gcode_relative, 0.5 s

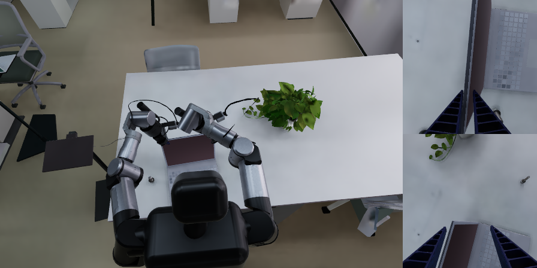R 522 -136 304, 27 -49 -83, -93 -37 -8, 72. L 539 127 225, 7 -37 -93, -98 -19 1, 18. Camera -122 -30 1334, 53 -2 -85, -9 -100 -3

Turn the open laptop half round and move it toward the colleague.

T1 G91 G1 X7.5 Y15.8 Z-29.2 A0.3 B0.4 C-2.6 S62.3
T2 G91 G1 X-18.2 Y-2.0 Z19.5 A-0.7 B3.8 C-1.9 S0.0
